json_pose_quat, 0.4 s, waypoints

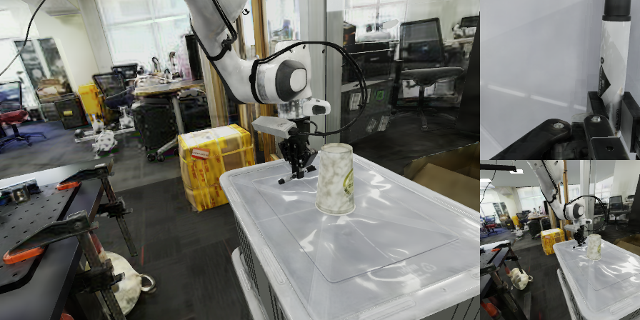R 685 122 23, 1 -1 -100, -22 98 -1, 16. Camera 345 -469 361, 26 89 -38, 94 -32 -12
{"arm": {"position": [0.685, 0.122, 0.023], "rotation": [0.006, -0.109, 0.994, -0.003], "gripper": 0.016}}

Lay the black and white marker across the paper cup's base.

{"arm": {"position": [0.682, 0.109, 0.143], "rotation": [-0.001, -0.367, 0.930, -0.002], "gripper": 0.005}}
